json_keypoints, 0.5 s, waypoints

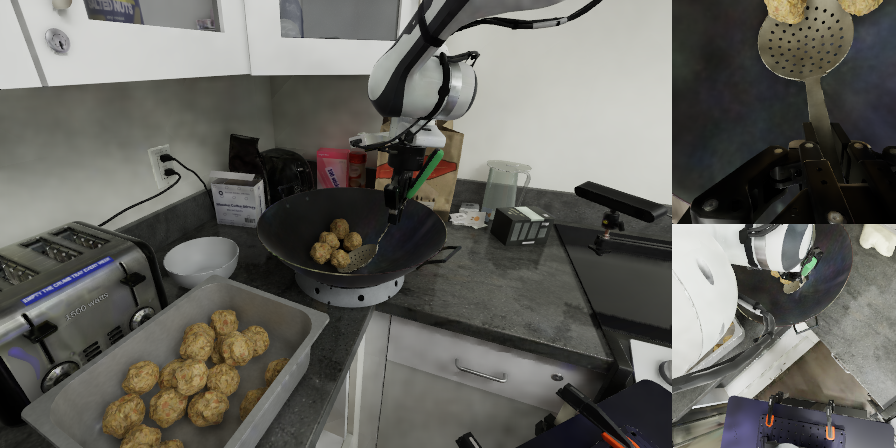R 582 -50 170, -3 13 -99, 53 -84 -13, 17. Camera 47 362 492, 80 -39 -46, -44 -90 1
{"arm": {"points": [586.1, -66.0, 289.2, 572.5, -35.0, 172.6, 592.2, -65.9, 167.9]}}

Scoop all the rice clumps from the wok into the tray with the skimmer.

{"arm": {"points": [586.7, -61.7, 289.9, 583.7, -34.4, 172.7, 594.4, -51.1, 170.2]}}
